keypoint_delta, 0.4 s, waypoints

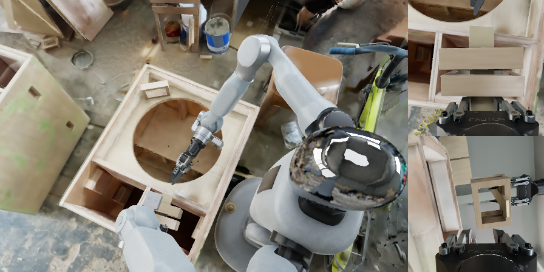R -121 1038 213, -53 -1 -85, -11 -99 8, 41. L -161 991 38, 0 100 1, 96 0 -28, 39. Camera 1875, 0 93 36, 100 0 0

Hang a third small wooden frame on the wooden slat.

R539497561465500523432510564 L500500500458500503538500493
